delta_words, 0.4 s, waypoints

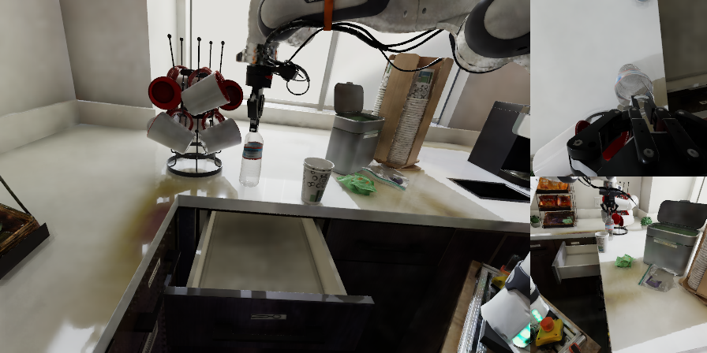R -11 182 757, 0 100 -4, -18 -4 -98, 16. Camera 369, 5 41 91, 99 -12 0

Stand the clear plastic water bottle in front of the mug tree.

R away 4 tipaway 2 open 44
